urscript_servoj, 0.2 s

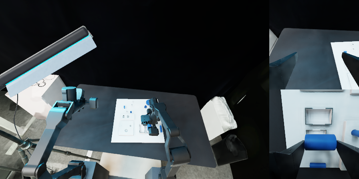R joints 12 101 75 -64 -8 -83, 307 -161 76, -1 14 -99, 100 8 0, 54. L joints 1 69 75 -45 0 0, 352 253 287, 78 1 -63, 2 -100 0, 86. Camera -44 -67 861, 66 4 -75, 7 -100 1
servoj([0.2058, 1.7567, 1.3107, -1.1109, -0.1405, -1.4440]) # right
rq_move(96) # right
servoj([0.0112, 1.2129, 1.3139, -0.7788, -0.0034, -0.0060]) # left
rq_move(0) # left

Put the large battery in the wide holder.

servoj([0.2448, 1.7659, 1.3309, -1.1203, -0.1409, -1.4029]) # right
rq_move(217) # right
